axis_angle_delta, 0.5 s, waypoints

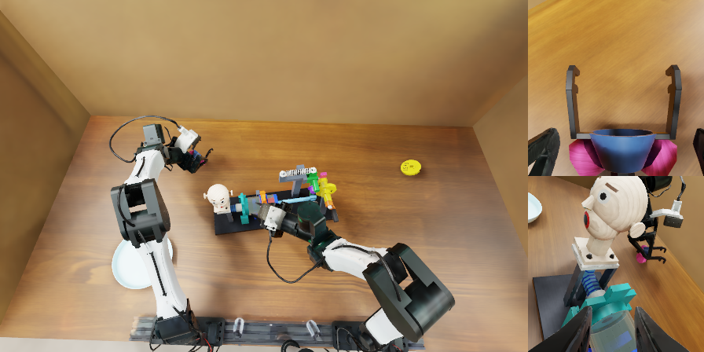R 317 67 140, 44 86 -26, 86 -32 40, 32. L 574 308 48, 55 -47 -69, -64 -76 0, 94. Camera 12 40 895, 49 1 -87, 3 -100 0

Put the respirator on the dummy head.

right position: 0.0 0.0 0.0; rotation: -0.46 -0.84 -0.28 0.1; gripper: 3.3
left position: 0.9 -0.6 -0.9; rotation: 0.45 0.07 0.89 0.5; gripper: 9.5
